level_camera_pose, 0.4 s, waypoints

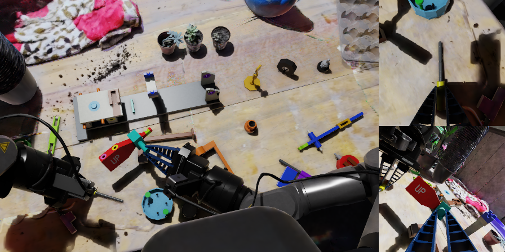R -94 730 175, -87 13 47, 31 -59 74, 13. L -261 823 93, 47 87 -14, -28 0 -96, 13. Camera 841, 0 95 31, 100 0 0
R476683294413513547531441574013 L435706273547587486472500404013

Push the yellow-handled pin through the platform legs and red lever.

R476682298415525547525442577000 L435699273547587487470502405000
